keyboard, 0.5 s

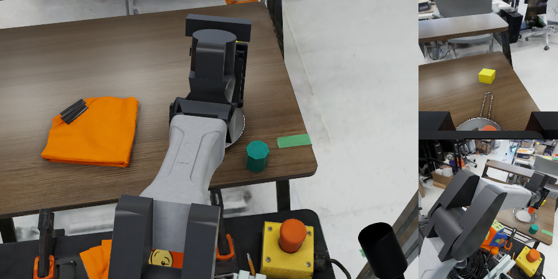R 19 704 622, 12 44 89, 99 0 -13, 30. Camera 819, 0 81 58, 100 0 0

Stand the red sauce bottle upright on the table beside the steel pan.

> d18 r24 s2 k1 e2 x4
